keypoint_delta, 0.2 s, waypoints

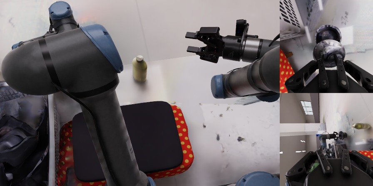R 157 776 648, -92 21 34, 19 98 -7, 60. L -266 1056 766, 0 100 1, 1 -1 100, 38. Camera 1213, 0 86 51, 100 0 0

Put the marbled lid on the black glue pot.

R500500500499496500501505500 L484505500499500462500500538
